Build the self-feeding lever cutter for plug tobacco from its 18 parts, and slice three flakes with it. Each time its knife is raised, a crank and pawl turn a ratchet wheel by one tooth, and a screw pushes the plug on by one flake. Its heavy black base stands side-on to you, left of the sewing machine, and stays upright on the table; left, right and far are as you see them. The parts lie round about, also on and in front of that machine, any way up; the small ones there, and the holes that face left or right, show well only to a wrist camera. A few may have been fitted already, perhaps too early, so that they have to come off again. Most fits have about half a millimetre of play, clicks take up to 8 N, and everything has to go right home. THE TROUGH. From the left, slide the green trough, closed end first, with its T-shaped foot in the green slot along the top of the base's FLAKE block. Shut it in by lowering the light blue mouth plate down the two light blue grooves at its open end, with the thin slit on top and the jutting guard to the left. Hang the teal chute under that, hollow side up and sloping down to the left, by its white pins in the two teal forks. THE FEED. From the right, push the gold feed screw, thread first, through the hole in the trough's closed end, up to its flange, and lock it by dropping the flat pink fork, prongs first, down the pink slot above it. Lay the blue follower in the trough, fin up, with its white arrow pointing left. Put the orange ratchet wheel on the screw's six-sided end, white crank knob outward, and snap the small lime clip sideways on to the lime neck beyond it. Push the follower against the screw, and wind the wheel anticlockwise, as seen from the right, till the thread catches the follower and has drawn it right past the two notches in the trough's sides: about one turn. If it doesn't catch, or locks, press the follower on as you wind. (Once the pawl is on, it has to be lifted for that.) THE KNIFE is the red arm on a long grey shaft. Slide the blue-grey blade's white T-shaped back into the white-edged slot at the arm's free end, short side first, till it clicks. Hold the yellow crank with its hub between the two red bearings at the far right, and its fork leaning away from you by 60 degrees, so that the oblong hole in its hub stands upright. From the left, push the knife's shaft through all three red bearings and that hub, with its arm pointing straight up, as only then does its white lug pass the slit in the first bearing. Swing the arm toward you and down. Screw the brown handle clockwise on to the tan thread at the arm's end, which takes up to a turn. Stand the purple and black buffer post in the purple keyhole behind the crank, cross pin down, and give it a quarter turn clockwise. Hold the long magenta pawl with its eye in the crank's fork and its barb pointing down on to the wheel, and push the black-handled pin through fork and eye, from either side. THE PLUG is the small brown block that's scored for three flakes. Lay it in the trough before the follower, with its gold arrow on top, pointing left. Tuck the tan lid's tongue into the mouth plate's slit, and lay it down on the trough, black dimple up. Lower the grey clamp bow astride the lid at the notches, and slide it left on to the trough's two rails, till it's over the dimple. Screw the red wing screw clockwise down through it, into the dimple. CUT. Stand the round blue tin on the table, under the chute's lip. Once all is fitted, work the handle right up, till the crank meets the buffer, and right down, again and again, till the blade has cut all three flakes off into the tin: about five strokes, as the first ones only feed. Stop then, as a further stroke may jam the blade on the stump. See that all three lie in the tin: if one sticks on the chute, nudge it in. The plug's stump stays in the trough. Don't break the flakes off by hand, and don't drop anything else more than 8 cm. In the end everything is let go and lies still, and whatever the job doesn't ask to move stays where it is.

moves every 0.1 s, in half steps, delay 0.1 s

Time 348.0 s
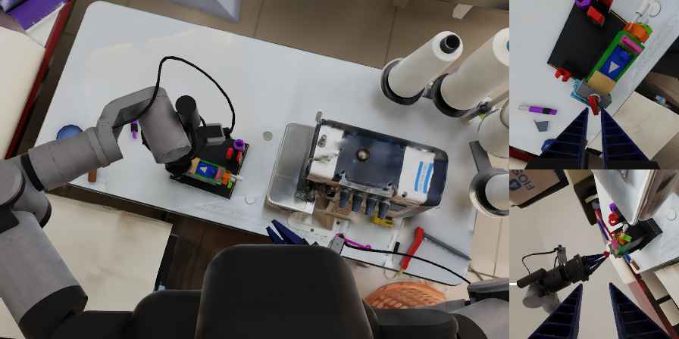C579 R507743268441512580472590466037e605698224 L455752305500600500525500403019e405668272

L502478502
L503490504
hold
hold
